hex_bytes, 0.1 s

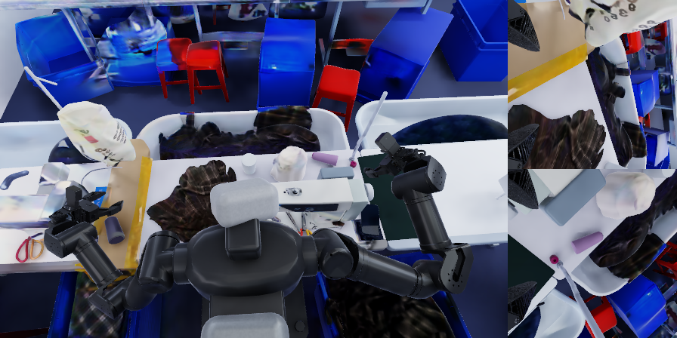R 451 990 621, -18 80 57, 69 -31 66, 92. L -607 1110 529, 37 57 73, 90 -3 -43, 92. Camera 1308, -2 86 51, 100 2 0

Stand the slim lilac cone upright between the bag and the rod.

8B186491480B7EE77F000800800800800800800000
